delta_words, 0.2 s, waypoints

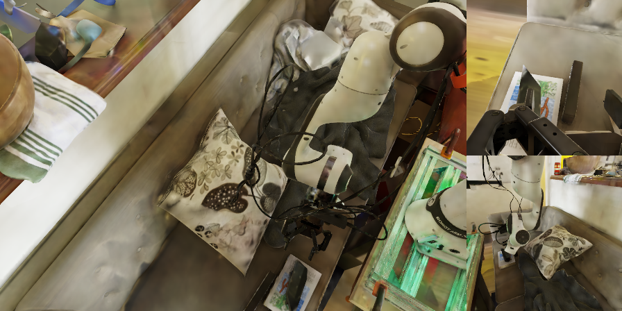R 198 990 159, -34 53 -78, -93 -5 37, 75. Camera 1188, 0 89 45, 100 0 0

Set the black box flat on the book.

done
